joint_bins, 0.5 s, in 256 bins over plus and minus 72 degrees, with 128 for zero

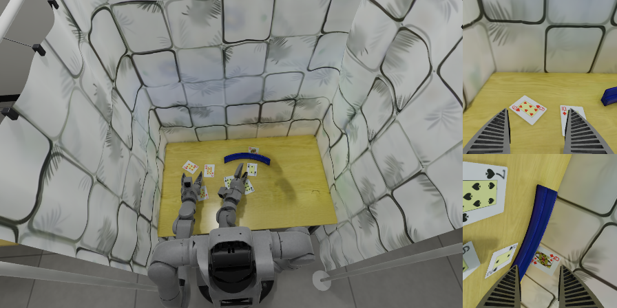R joints -77 -2 -52 -88 -136 -61 53, 509 -90 93, 89 -35 -29, 41 33 85, 63. L joints 103 3 5 -141 -4 48 9, 494 203 100, 87 1 -50, 1 -100 0, 89. Camera -147 -12 1447, 49 -1 -87, -6 -100 -3

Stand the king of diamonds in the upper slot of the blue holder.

113 111 129 85 110 215 142 143 128 128 128 128 128 128 128 191
